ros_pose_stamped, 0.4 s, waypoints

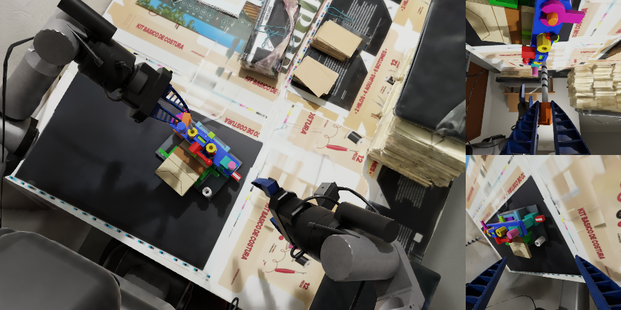R 318 -199 177, 14 55 -82, -46 -70 -55, 102. L 404 37 227, -1 -79 -62, 100 -2 0, 18. Camera 229 -168 971, 19 10 -98, 44 -90 0
right_pose: {position: {x: 0.3183, y: -0.1995, z: 0.1772}, orientation: {x: -0.921, y: 0.247, z: 0.005, w: 0.300}}
right_gripper: {position: 0.1017}
left_pose: {position: {x: 0.4044, y: 0.0368, z: 0.2266}, orientation: {x: 0.641, y: 0.630, z: -0.311, w: 0.307}}
left_gripper: {position: 0.0176}

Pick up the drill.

right_pose: {position: {x: 0.3183, y: -0.1995, z: 0.1770}, orientation: {x: -0.922, y: 0.247, z: 0.005, w: 0.300}}
right_gripper: {position: 0.1022}
left_pose: {position: {x: 0.4040, y: 0.0365, z: 0.2118}, orientation: {x: 0.641, y: 0.631, z: -0.312, w: 0.306}}
left_gripper: {position: 0.0028}
